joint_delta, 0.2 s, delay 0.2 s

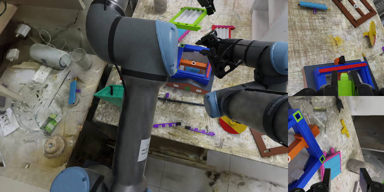R joints -64 -112 -128 20 112 -110, 565 -24 282, 48 65 -59, 33 49 80, 36. L joints -92 -149 -26 -124 59 105, 720 -40 312, -44 -49 -75, -90 27 35, 17. Camera 91 7 885, 36 21 -91, 23 -96 -13

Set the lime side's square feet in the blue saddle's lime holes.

R510498503502493507499 L520536416475448659483
